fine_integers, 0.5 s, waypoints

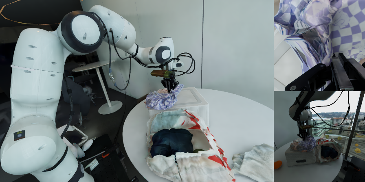R 667 139 210, 0 -2 -100, -16 99 -2, 10. Camera 190 -397 564, 37 84 -39, 86 -47 -20
66670,13864,20991,2443,-31316,267,1038

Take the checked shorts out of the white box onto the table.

66447,11588,41312,2571,-31301,4,0
